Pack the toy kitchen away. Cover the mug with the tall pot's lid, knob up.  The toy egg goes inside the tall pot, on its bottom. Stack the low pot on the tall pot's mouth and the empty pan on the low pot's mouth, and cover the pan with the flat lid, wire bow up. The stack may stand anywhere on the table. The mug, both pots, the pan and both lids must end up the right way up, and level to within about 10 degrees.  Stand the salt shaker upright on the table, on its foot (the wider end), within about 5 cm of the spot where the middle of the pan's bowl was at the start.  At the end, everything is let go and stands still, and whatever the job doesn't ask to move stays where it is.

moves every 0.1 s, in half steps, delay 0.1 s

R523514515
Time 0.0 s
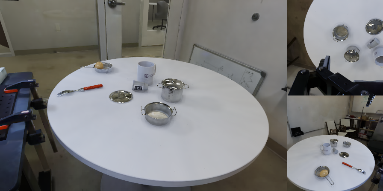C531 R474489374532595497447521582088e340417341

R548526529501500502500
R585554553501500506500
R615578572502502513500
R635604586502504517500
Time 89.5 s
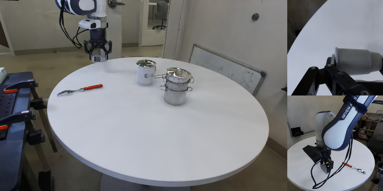C531 R446589473497600501596502526069e395441409

R531556513496504493490
R528538515497504495490
R523530515
R521520514
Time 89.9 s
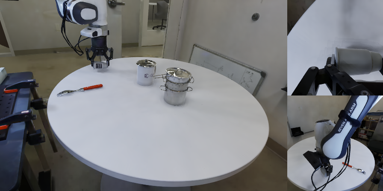C531 R448596473499600500596501526069e396446412

R520514512
R517510512499504498519
R517508512499504498519
R516508510499504498519
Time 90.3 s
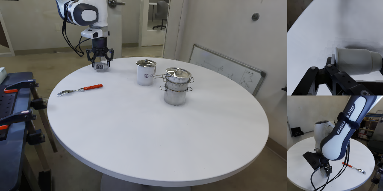C531 R449596474499600501597501525076e397448413

R512506505497502499512
R505504502
hold
R498498496
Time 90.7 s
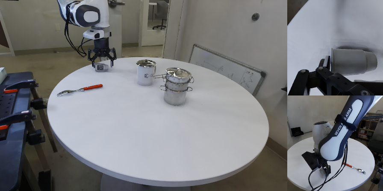C531 R450598475500600500597500524088e397449414

R497496495
R497496495
R497496495
R497496495
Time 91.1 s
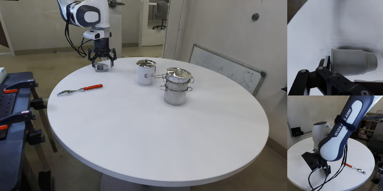C531 R450598475500600500597500524088e397449414

R496496497
R497496499
R497496499
R497496499
R497496499
R497496499
R497496499
R497496499
R497498499
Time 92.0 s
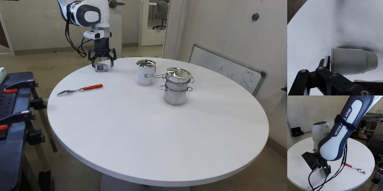C531 R450597475499600499597501524088e397449414

hold
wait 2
R493474490
R488448481
R492430484504488504500
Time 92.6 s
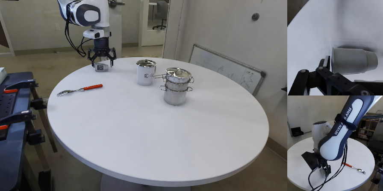C531 R450596474500600499597501525088e397447413

R495420489507478510500
R506432495514446524472
R517450498523420537472
R529466503531402547476
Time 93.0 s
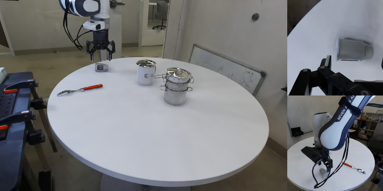C531 R448585473491600501589508545075e400442406

R543476514535396552486
R548484528538392553495
R547494544539392554500
R542508553539392554500
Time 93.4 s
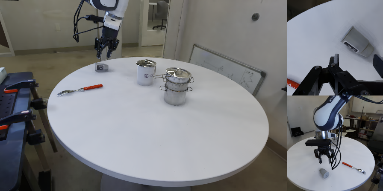C531 R453578470463593501549518586061e413446399

R543518554539392554500
R543530550537398551500
R542538548534410545500
R540542543529438535500
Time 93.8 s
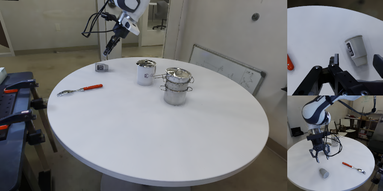C531 R455576471442580485492512599061e423463401

R532552542525466519500
R517556534520486508500
R506546521513494504500
R504532516508496503500
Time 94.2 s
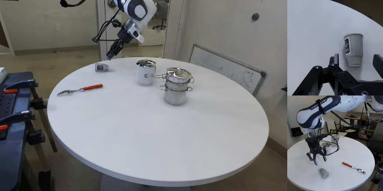C531 R456582474438576483477504597061e427479405

R508522516509498500500
R510518515509500500500
R511516512507500501500
R511518512507500501500
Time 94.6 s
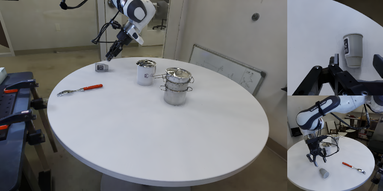C531 R456583475438576482477503597061e427481405

R510518511507500501500
R506516508
R504510507
R503504505
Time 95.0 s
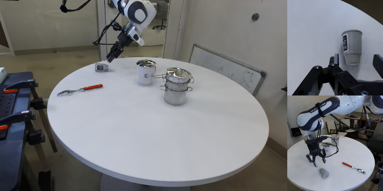C531 R457585476437576484476501597061e427483405

R504500503
hold
hold
hold
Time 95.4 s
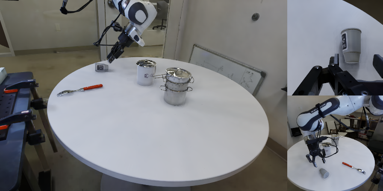C531 R457585476437576485477500597061e428483405

hold
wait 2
R479510495
R461520490
R450532485
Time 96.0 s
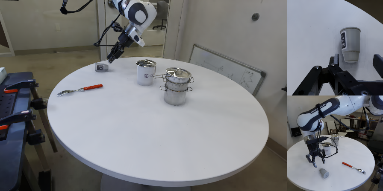C531 R456587477438577486477499597061e427483405

R445532481
R452528480
R458522479
R466514481
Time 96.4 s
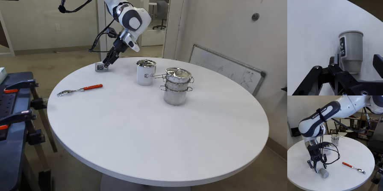C531 R450594476437577485477500597061e427481405

R471508483
R480500488
R488492490
R492488493
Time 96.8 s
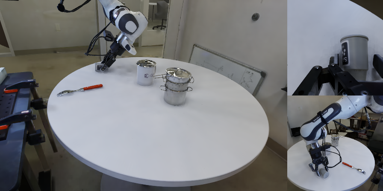C531 R447597475438577485476500597061e427480405

R495486494
R495488494
R495488494
R496490496
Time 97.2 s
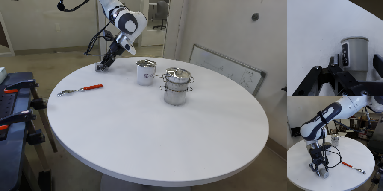C531 R446596474438577485476500597061e427479405

R497492495
R500498496500502500460
R503502496500502500460
R501504497500502500460
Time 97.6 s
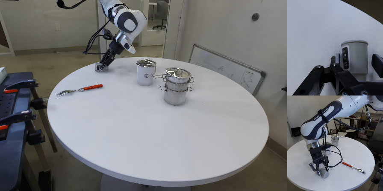C531 R446595474437577485477500597048e427477404

R502504499500500500460
R501504502500500500460
R501504502499500498460
R501504502499500498460
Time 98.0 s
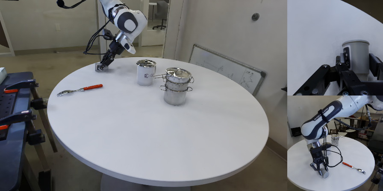C531 R446595474437576486477500597043e427476404

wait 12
R497478495
R491452487
R495440489521484487490
R497430490542466477490
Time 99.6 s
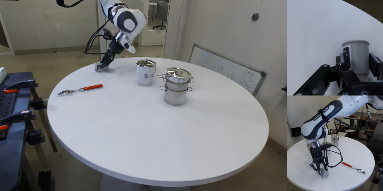C531 R447594475440579487476498597043e426472403

R496430488561448465490
R492432479572436457490
R485442470578430454490
R481450463578428451490
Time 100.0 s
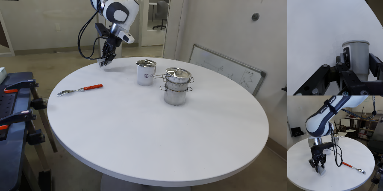C531 R450589480461592506450474582043e423457397

R481460458578426451490
R484464463578426450490
R486470471579426449490
R491472482582428450490
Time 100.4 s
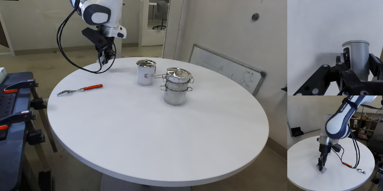C531 R450586476480592534417466545043e426449381

R496476493585428450490
R505480509589428450490
R513486525592432451490
R523490536596436454490
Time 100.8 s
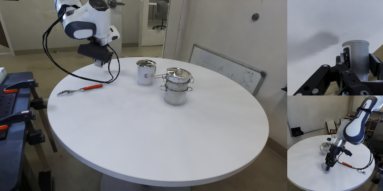C531 R446587471483579559402481498042e438461358

R531502543573458467490
R539510545553480480490
R543502545532494488490
R540490545518496491490
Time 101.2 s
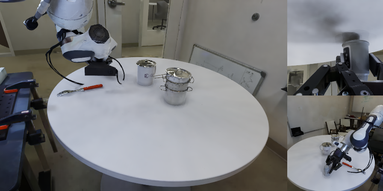C531 R445592472479562576403495478042e445485339

R540478536512498492490
R542472526507498492490
R540474518505498493490
R539478514504498494490
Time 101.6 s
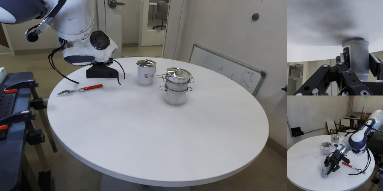C531 R446591476480559578403497477042e445491338

R531484509502498495490
R517492503
R504498500
R498500496
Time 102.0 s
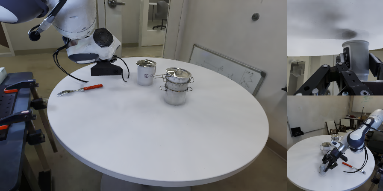C531 R451589477482559579403500477042e445490338

R496500496
R496500497
R498500496
hold
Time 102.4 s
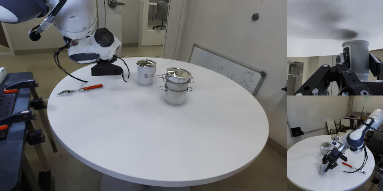C531 R450589477481559579403499476042e445490338

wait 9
R497508499502500499490
R497518499
R497524499
R498528501
R499524503
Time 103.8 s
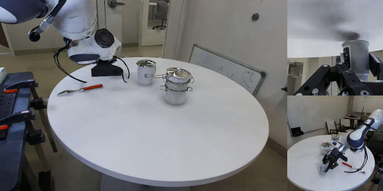C531 R450590476480559578403499476042e445491338

R503518505
R504514504
R505512506
R504510504504502500526
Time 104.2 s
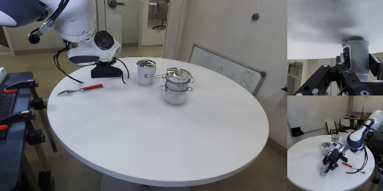C531 R450592476480559578403499476042e445492338

R502506504503502501526
R502502504503500501526
R501500502502500499519
R500498500500500500510
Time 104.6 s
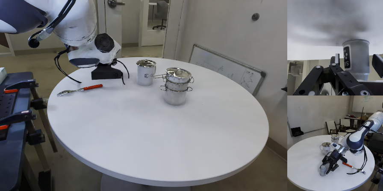C531 R450593477480558579403500476067e445495337

hold
hold
hold
hold
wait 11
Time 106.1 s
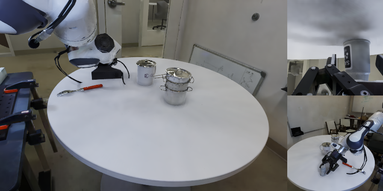C531 R450592477480558579403500476069e445495337

hold
R504480489
R507458479
R511418463482500496500
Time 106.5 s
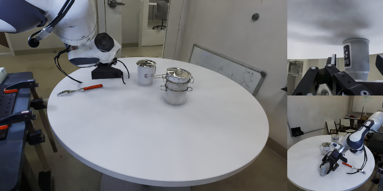C531 R451591476481557580403500477069e445490337

R511386450461500490500
R505376448437498487519
R502400456438496484519
R527392455422496470516
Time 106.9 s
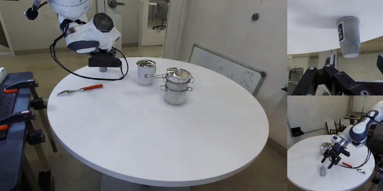C531 R446578473477568570403492476081e441470341

R550394457424498465507
R556390460427498463500
R564406468448500464500
R561430474468502472500
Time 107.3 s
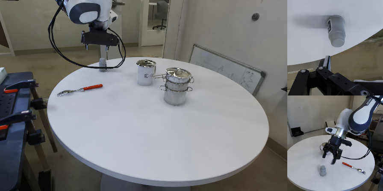C531 R448566470484588545403495475088e428443355

R540464482483502484500
R522496486493502495500
R511510495
R505512502
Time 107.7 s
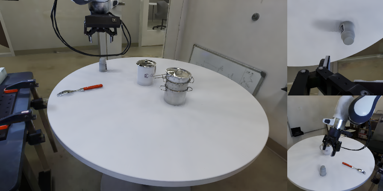C531 R453561466491592538403500477088e418432361

R503506510
R499500516
R501498515
R504498512
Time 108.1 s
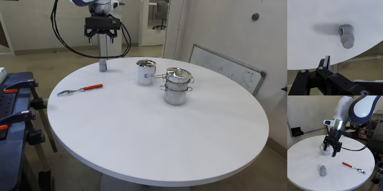C531 R452562466491592538403499477088e418432361

R505498506
R504500503
hold
hold
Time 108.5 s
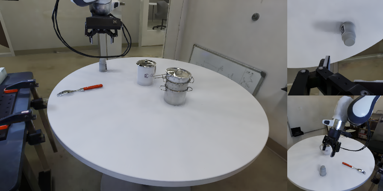C531 R453562467490592538403499477088e419433361

hold
hold
hold
R486488473492500497500
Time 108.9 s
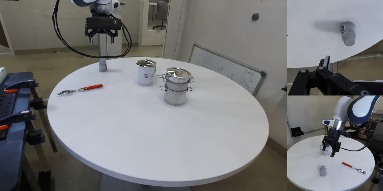C531 R453562467490592539403499477088e419432361

R472476449487500496500
R449454407473500491500
R431436372462500488500
R431432358459500485500
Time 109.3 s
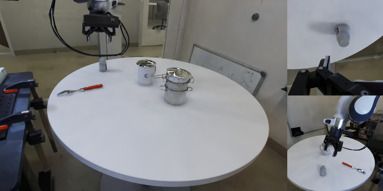C531 R447557463488593534403497476088e411427360

R448456371462500483500
R464486384464502482500
R477504402470502484500
R487504417473502487500e444482483
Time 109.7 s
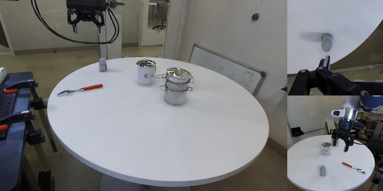C531 R439549451492597523403498476088e392417359

R486500420475502490500e485494445
R484486428480504492500
R487480457491506496500
R493480481
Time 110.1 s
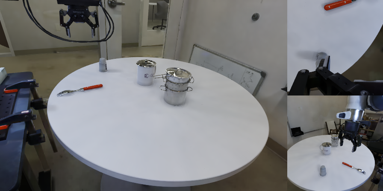C531 R437549439497600509403499474088e386415356

R496484496
R500490500
R500492500
R503494501
